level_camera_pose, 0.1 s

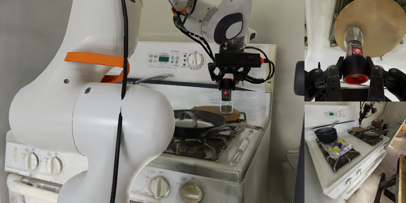R 255 213 1198, 4 88 46, -100 0 8, 42. Camera 358, 0 22 98, 100 0 0
R564553550504588546400500508042

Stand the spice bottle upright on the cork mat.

R564553550504588547400500507061
